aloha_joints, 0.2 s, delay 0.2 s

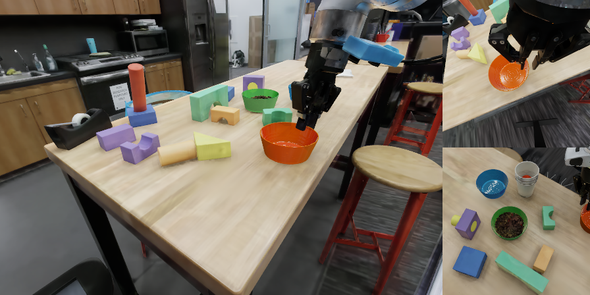R joints 7 -19 -17 -160 12 143 -9, 371 -26 53, 4 22 -97, -19 -96 -22, 28. Camera 151 420 262, 66 -57 -49, -67 -74 -4
[0.117, -0.334, -0.303, -2.798, 0.207, 2.503, -0.151, 0.32]

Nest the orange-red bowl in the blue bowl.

[0.136, -0.319, -0.332, -2.806, 0.253, 2.521, -0.209, 0.31]
